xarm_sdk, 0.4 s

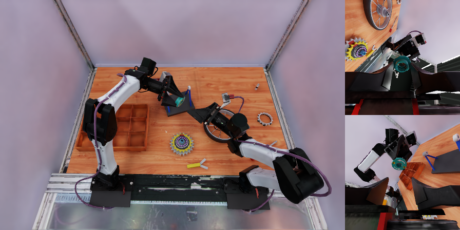R 261 -59 228, 62 77 13, 50 -26 -82, 72. L 311 3 240, -16 -93 -34, 27 -38 89, 54. Camera -181 8 936, 51 3 -86, 2 -100 -2
right.set_servo_cartesian([261.5, -59.2, 228.1, -80.9, -33.4, -43.8])
right.set_gripper_position(694)
left.set_servo_cartesian([310.7, 2.9, 240.5, 111.2, 18.2, -2.9])
left.set_gripper_position(516)

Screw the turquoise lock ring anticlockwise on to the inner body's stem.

right.set_servo_cartesian([262.8, -57.5, 229.0, -81.0, -33.7, -43.7])
right.set_gripper_position(693)
left.set_servo_cartesian([312.3, 3.0, 238.4, 111.7, 18.3, -2.4])
left.set_gripper_position(118)
